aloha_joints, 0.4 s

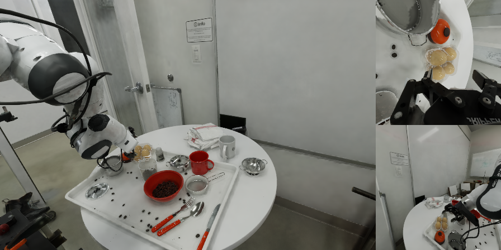R joints -14 64 34 -113 12 211 36, 669 206 112, 60 32 -73, 61 41 68, 85. Camera 137 -514 610, 73 52 -44, 53 -84 -11
[-0.249, 1.116, 0.590, -1.967, 0.215, 3.691, 0.634, 1.00]

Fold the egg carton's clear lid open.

[-0.227, 1.235, 0.571, -1.869, 0.169, 3.710, 0.633, 1.00]
